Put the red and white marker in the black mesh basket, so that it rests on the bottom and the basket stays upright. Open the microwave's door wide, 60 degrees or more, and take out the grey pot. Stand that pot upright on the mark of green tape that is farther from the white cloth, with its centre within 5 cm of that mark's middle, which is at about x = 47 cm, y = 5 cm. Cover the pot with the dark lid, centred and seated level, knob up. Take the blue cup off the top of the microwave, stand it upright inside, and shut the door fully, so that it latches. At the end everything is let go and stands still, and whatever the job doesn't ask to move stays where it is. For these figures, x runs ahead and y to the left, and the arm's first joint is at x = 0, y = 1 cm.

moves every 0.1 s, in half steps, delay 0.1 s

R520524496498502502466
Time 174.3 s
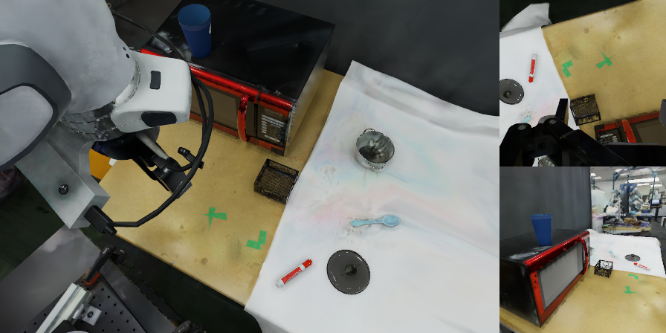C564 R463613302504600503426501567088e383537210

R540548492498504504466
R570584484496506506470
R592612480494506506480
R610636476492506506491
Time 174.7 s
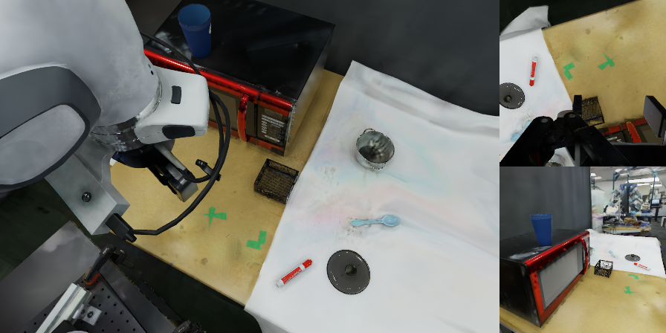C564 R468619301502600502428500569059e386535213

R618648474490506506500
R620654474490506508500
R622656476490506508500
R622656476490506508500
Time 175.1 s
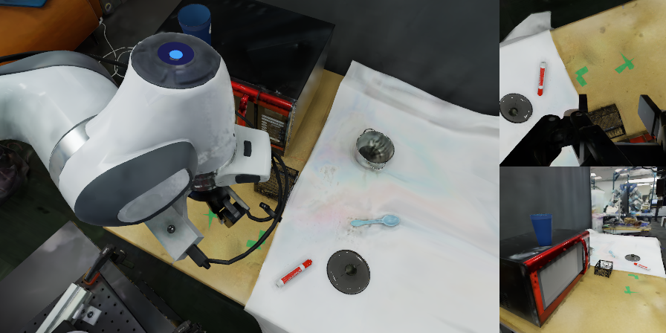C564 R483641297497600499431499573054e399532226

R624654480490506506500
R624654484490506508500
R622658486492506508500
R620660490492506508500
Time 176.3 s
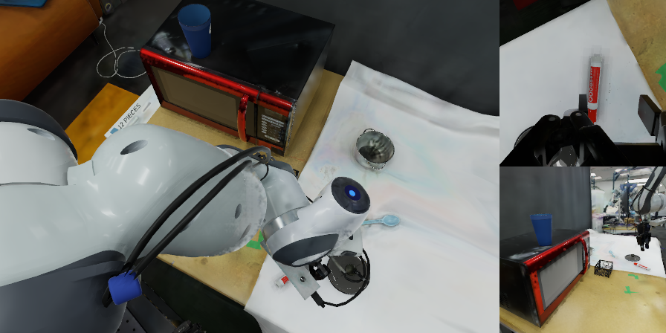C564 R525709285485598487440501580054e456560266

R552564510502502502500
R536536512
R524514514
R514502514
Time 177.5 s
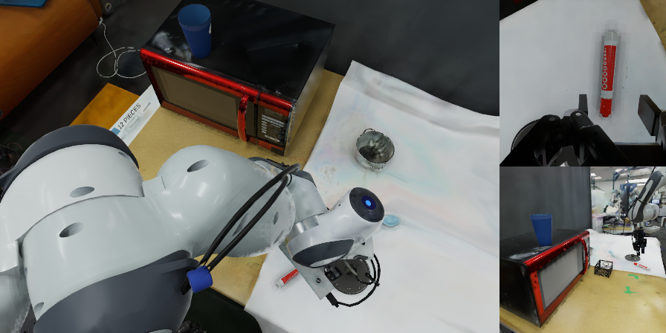C564 R533719286483598487441500581054e464572268

hold
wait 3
R494524498500504500487
R488548494500506500487
R482576492500508500490
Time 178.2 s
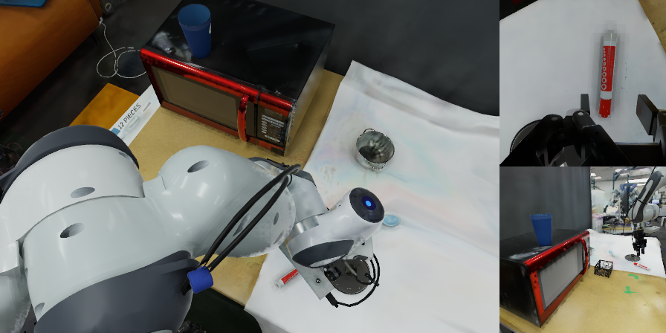C564 R533720286483598488441500581046e464573268

R482596490500508498500
R488596490500506496500
R494590492500504496500
R502572496500504494500
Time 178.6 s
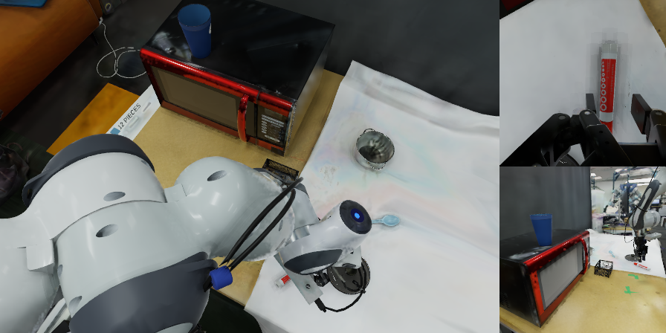C564 R528731284481597488443499582041e467578269

R508556500500504494500
R510536502500502494500
R512522504502502494500
R512512504502502494500
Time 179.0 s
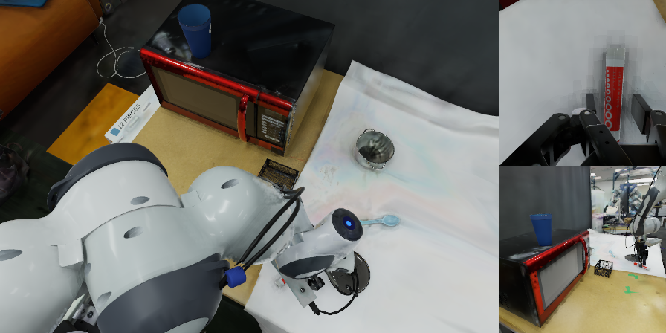C564 R527738283481597488443499583041e469583270

R512508504502502494500
R512508502
R510508502
R506508502
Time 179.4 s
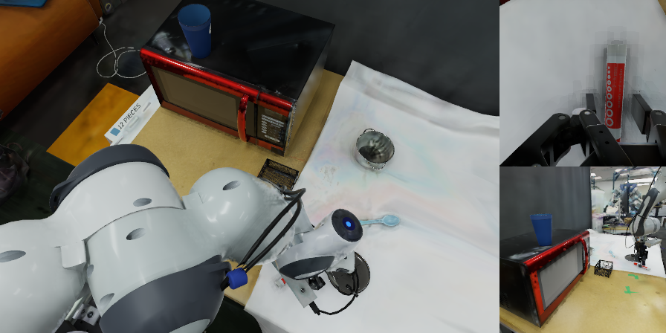C564 R528739284482598489444499583041e470584270

R504506500
R502504500
hold
hold
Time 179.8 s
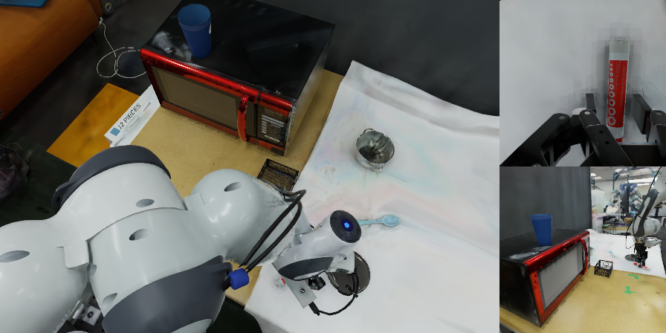C564 R529740284483598489444500583041e470584270

hold
hold
R500498500498500502460
R498498500498500502460
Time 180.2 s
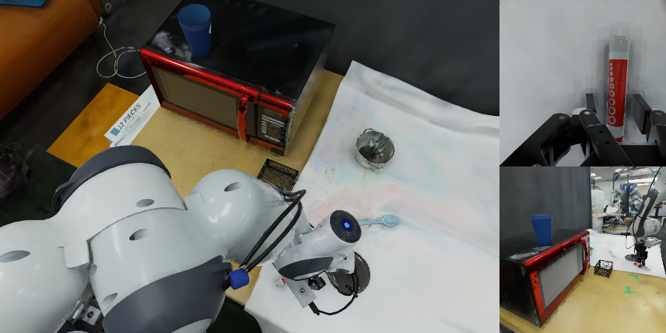C564 R529740284483598489444500583039e470584270

R498500500498500502462
R496500498498500502472
R496500498498500502483
R496500498498500502484
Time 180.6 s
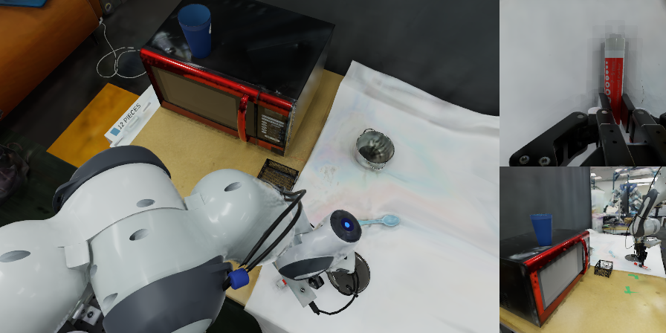C564 R529740284483598489445500583016e470585270

R498500498498500502484
hold
hold
hold
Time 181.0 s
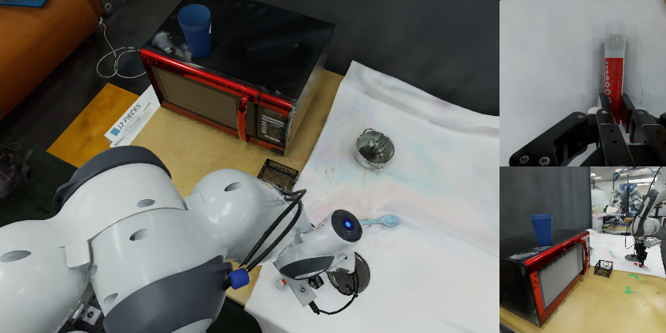C564 R529740284482598489445500583016e470585270

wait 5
R500468498
R500436498
R498388518502502494490
R494346538504504490490
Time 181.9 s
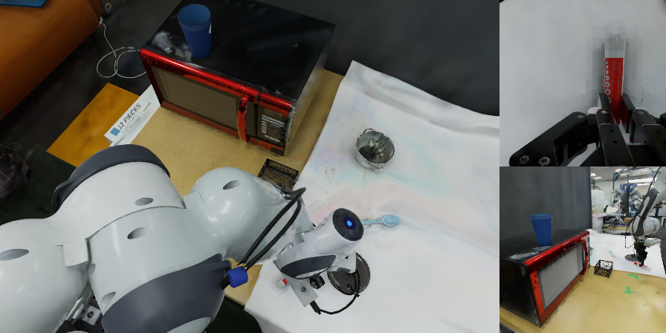C564 R530738284483598488445500583016e469583270

R480346584510510482490
R464364622514514474490
R454402652516518466490
R452434668520522462490
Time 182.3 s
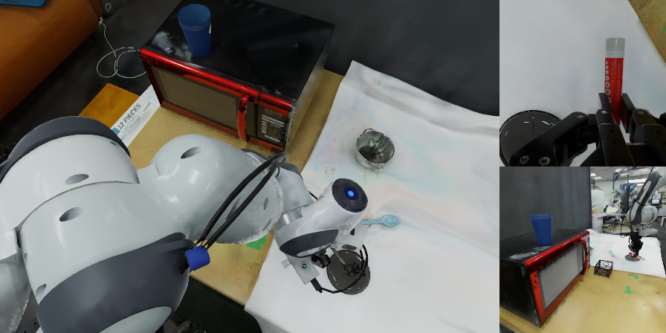C564 R532719298492599493449502586016e461572272

R454460672520524460490
R462470670522524460490
R472476656520524460490
R482482646520524462490
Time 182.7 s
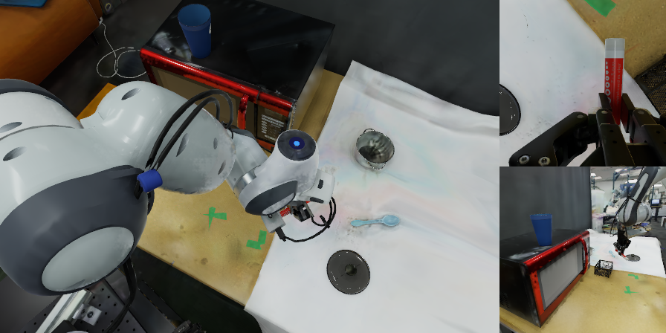C564 R525713327511599502459503591016e450568282

R492490618518520468490
R500498598516516472490
R510502578512514476490
R516502566512512480490
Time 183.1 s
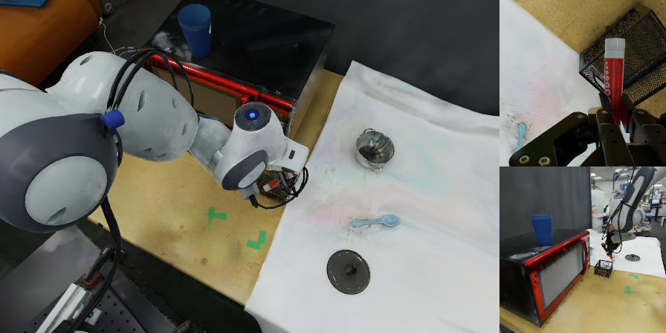C564 R521711346527596507467502594016e439571292

R518500544508510486490
R516500524506506490490
R516498508506504494490
R514498500504502496490
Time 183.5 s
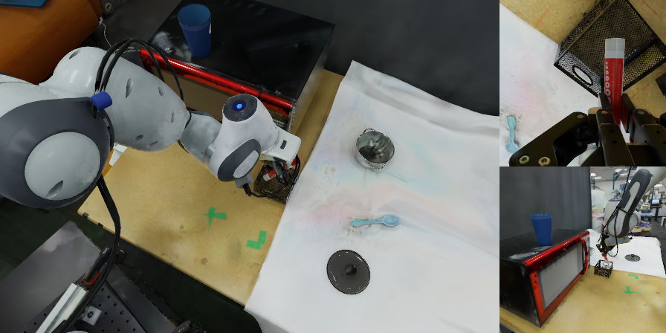C564 R521712353533594508471502596016e435575297

R512498498504502496490
R510498498
R506500500
R502500500
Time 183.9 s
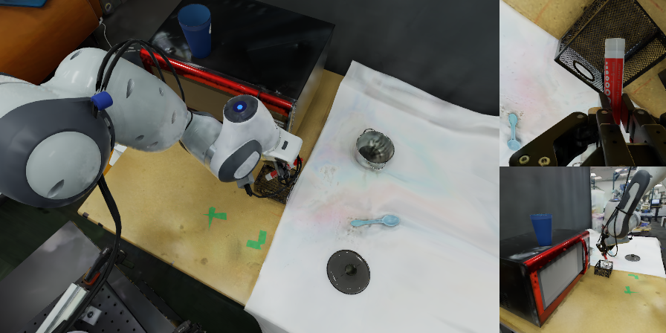C564 R523712353534594509472501596016e435576297

hold
hold
hold
hold
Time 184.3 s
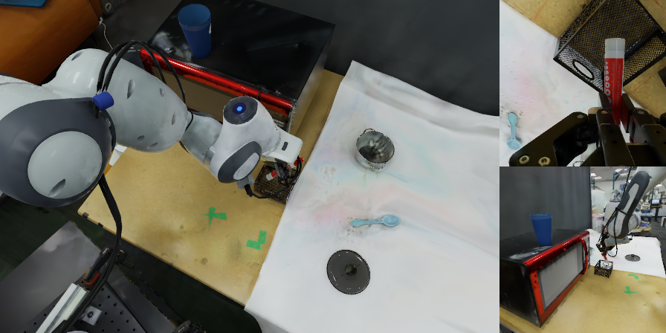C564 R523712354535593510472500596016e435576297

hold
hold
hold
R496526500
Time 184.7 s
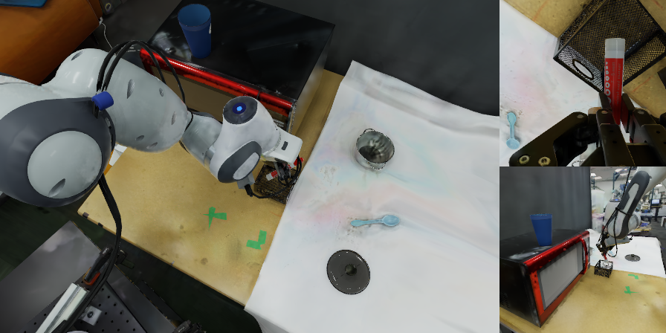C564 R523712354535593510472500596016e435577298

R494552502
R492576504
R490590510
R490586512
R492578512
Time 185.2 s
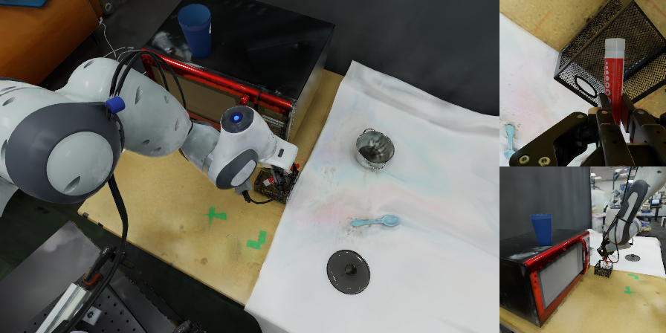C564 R521721352535593509471502596016e435581300

R492564512
R494554512506504502490
R496536512506504502490
R500522512506504502490
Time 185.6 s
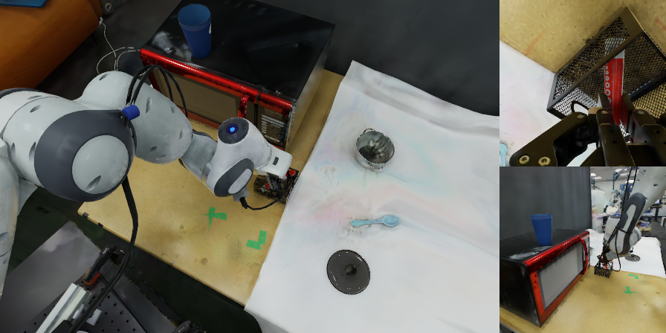C564 R519730352535593509470503595016e436588302

R502512512506504504490
R504506512506506504490
R502504512504506504490
R502504510504504504490
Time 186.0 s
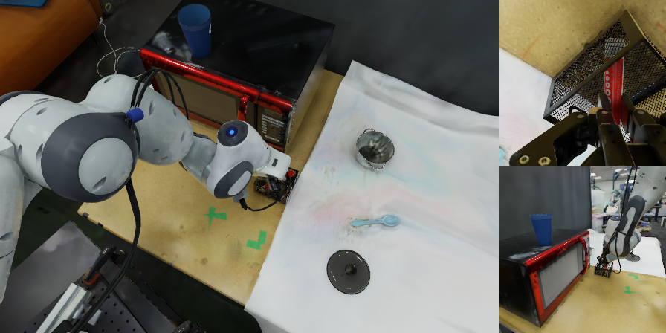C564 R519731352535593509470502595016e437590302

R500506508
R498506504
R500506500
hold
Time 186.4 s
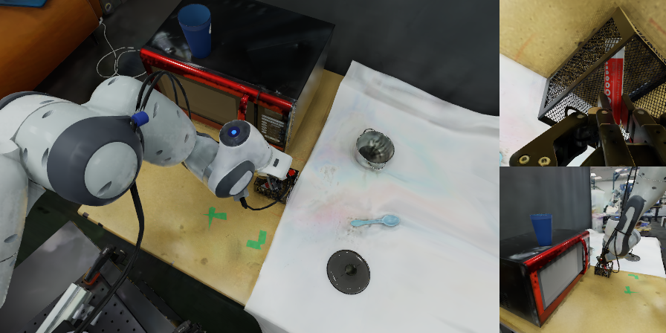C564 R519732354534593511472500596016e438590302

hold
hold
R498500500498500500523
R498500498498500500523
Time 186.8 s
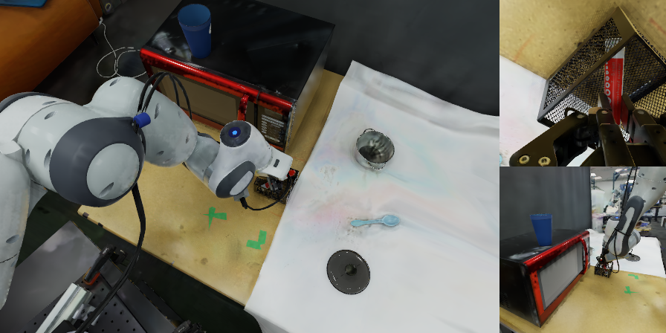C564 R520732354534593511472499596016e438590302

R498500498498500500523
R500498498498500500514
hold
hold
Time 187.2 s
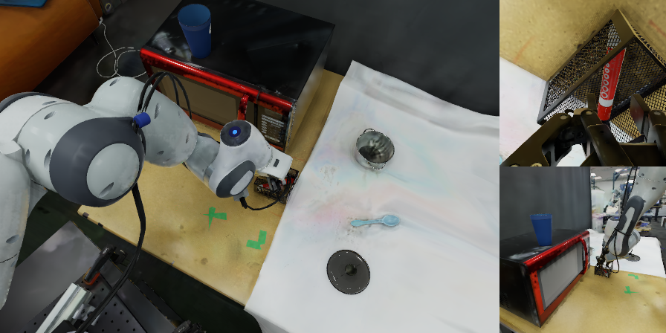C564 R519732354534594510472500596039e438590302

hold
hold
hold
hold
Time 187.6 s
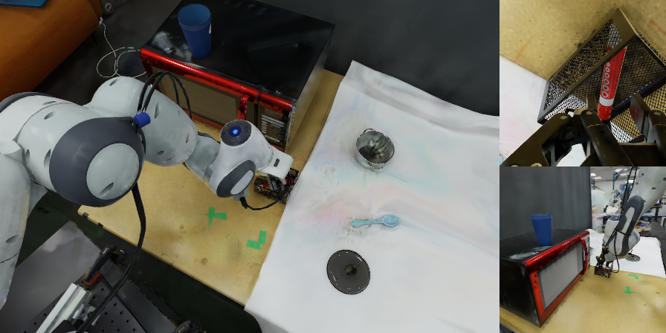C564 R520732354534594510472500596039e438590302

hold
hold
hold
hold
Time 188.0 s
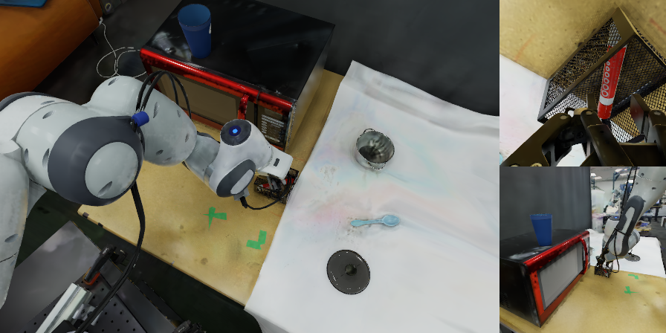C564 R520732354534594510472500596039e438590302

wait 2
R498472500
R498444500
R494394502500498500500
R486352500500496502500
R452332508498476504520
R422328516496456506520
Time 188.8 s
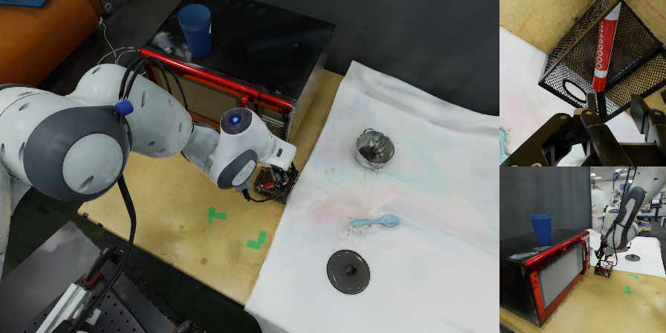C564 R522720356536593511471501596041e435583300

R384348528494432510517
R360368538494416510507
R356388542494410512500
R366398540496410510500
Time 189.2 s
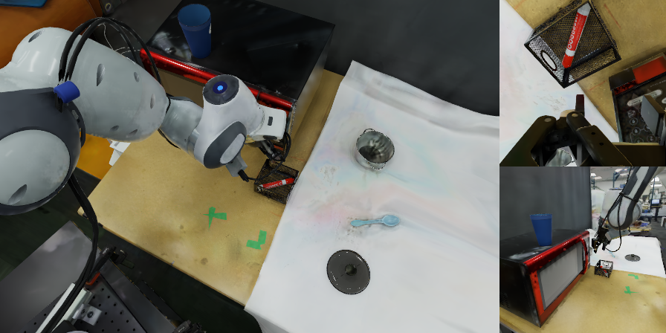C564 R508699364529594518443502582060e431565291

R394412530496422506500
R416422524498434504500
R436438516498446502500
R448450512498454502500
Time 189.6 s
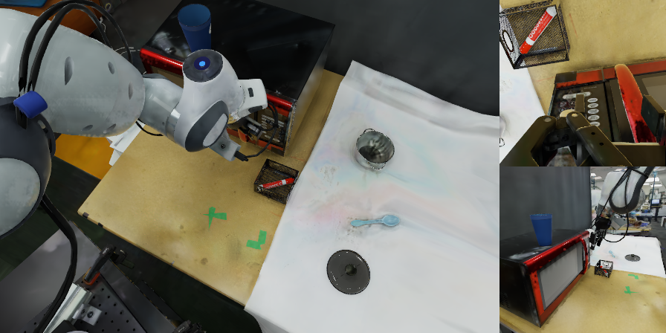C564 R492687371517596524417500556060e432555282

R466464504500470500500
R482476498500480500500
R492484494502488500500
R496488492502492500500
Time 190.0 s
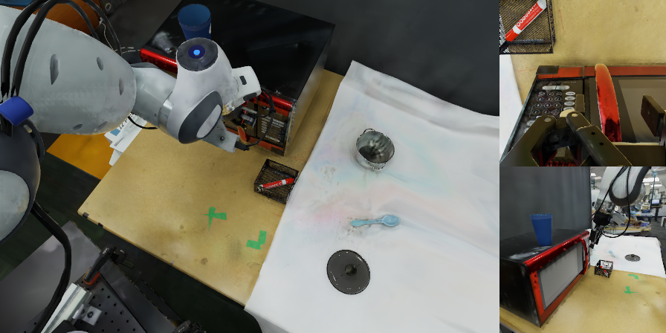C564 R487684373513596525410500544060e432553279

R498486494502494500500
R498486496502494500500
R498486496
R498488496
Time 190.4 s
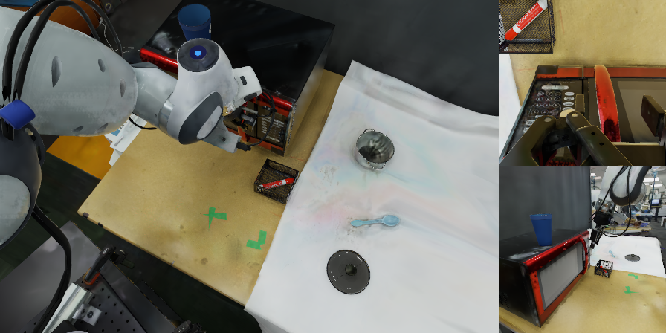C564 R487683372512596526409500542060e432552278

R498494498
hold
hold
hold
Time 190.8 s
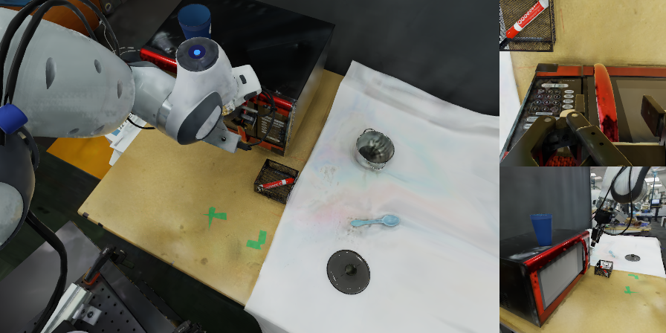C564 R487682372512596526409500541060e432551277

hold
hold
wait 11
R510516524
R520532546
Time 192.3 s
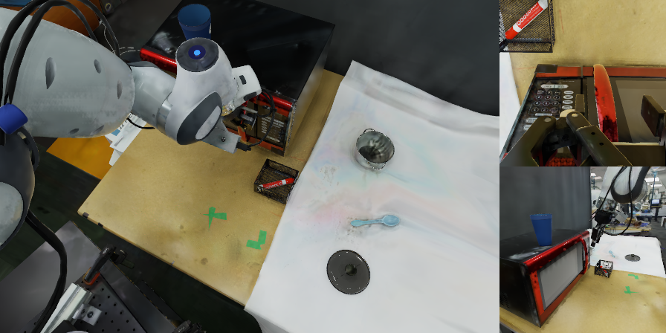C564 R487682372512596526409500542060e432552277

R526542564500502498500
R530548572
R528542568
R528532560
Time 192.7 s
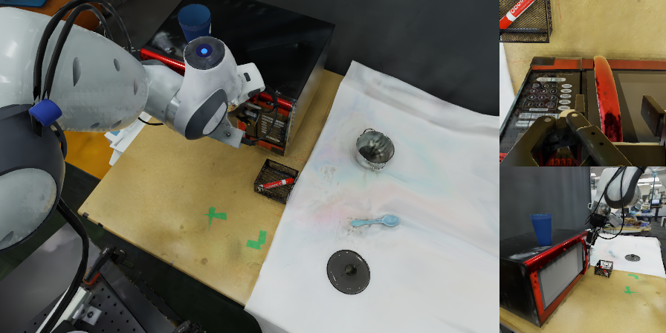C564 R489686379512596527409500541060e434557282

R522520540
R516510524
R510504510
R504500504
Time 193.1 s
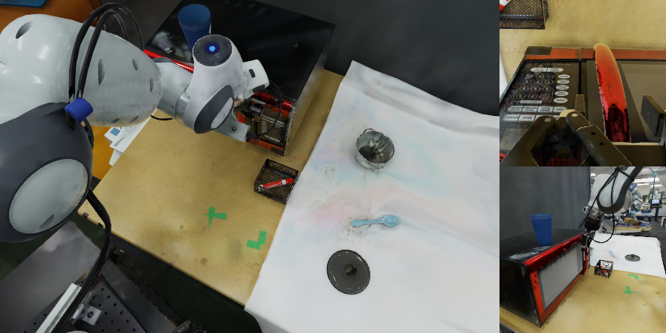C564 R492690384512595528409499541060e436562286

hold
R502500500498502500460
R502500500498500500460
R502502498498500500460
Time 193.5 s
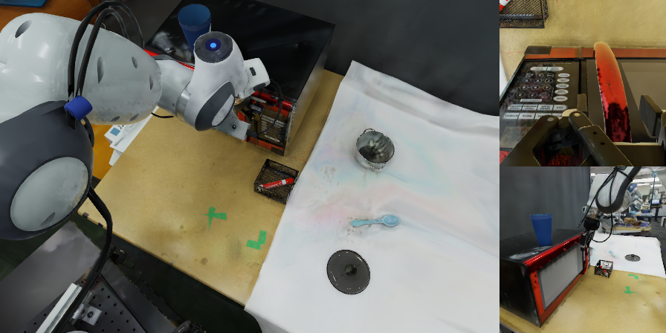C564 R492689385512596527409499542051e436562287

R502502498498500498460
R502502498500500498465
R500502500500500500475
R502502498500500500476
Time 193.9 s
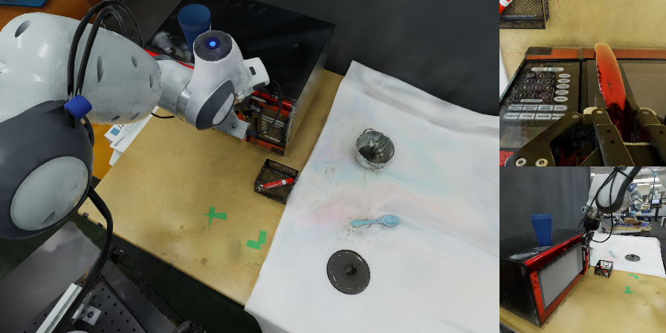C564 R492690385512596526409500542023e436562287

R502502498500500500476
R502502498500500500476
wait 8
R494502486500504500490
R484502472500508500490
R480502466500510500490
R476502458500512500490
R472502454498512500490
R468502450498512502490
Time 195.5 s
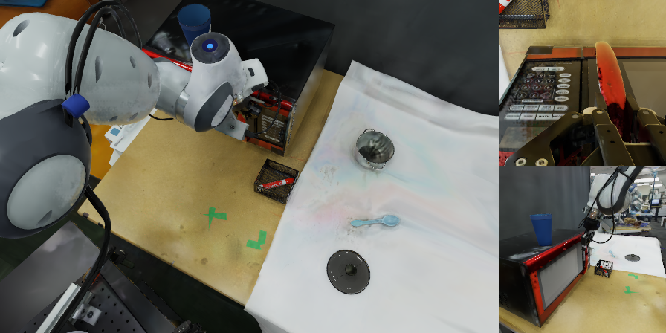C564 R492690385514595527410501544023e436562287

R464502444496512504490
R460502440494510504490
R456502434494510506490
R452502430492510506490
